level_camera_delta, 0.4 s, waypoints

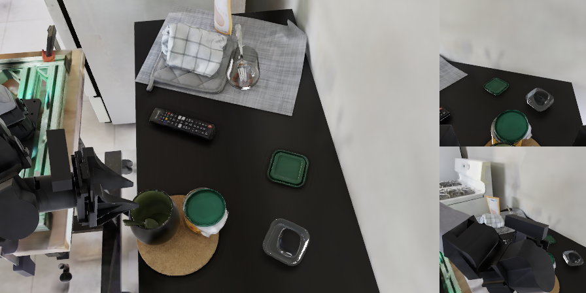R -159 653 288, 92 28 29, 32 -7 -95, 41. Camera 880, 0 86 51, 100 0 0

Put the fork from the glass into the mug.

R540523672489513502499
